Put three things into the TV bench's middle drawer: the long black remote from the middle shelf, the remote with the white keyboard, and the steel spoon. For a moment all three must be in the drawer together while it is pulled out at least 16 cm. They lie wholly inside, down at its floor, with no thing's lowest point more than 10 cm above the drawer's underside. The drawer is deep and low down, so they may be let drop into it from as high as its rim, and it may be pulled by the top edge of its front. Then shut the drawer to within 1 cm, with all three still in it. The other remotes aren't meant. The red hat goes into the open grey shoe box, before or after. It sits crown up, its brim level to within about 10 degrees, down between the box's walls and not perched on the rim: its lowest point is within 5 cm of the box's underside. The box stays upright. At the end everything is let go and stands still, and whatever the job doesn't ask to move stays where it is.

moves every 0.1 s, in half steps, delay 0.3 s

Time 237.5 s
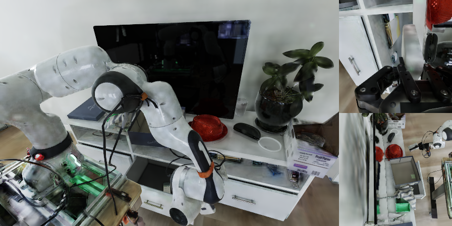C533 R534683382550542576526409533027e458546360

R408596578476468513490
R413602575476470513490
R419606573475470511490
R423610574475472511490
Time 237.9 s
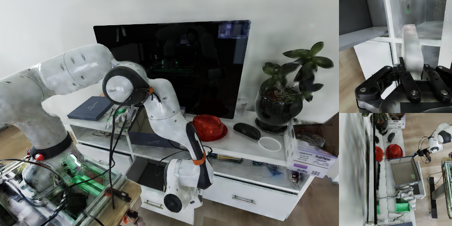C533 R516698392533560573531420552027e458548370

R433612575473472509490
R441616576473474507490
R455612575477476505490
R463608574479480504490
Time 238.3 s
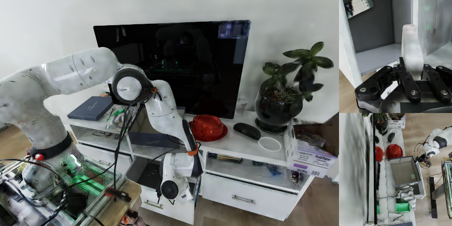C533 R500714398518575563530435569027e456555382

R481590564488488501490
R494574556492492499490
R509548547
R519530540506502499490e496538485
